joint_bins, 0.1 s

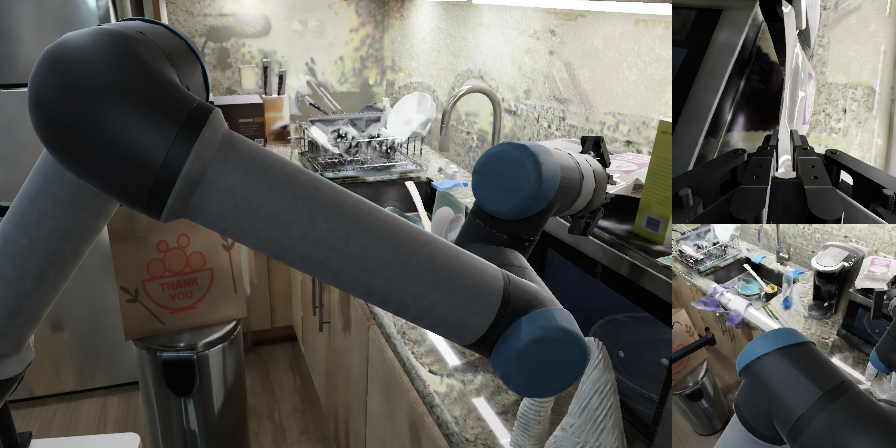R joints -184 -52 81 -187 -49 -113, 245 -829 349, 61 -74 -28, 28 -12 95, 10. Camera -424 -395 601, 91 -9 -39, -10 -99 0

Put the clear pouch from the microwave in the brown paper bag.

128 127 129 123 128 132 0
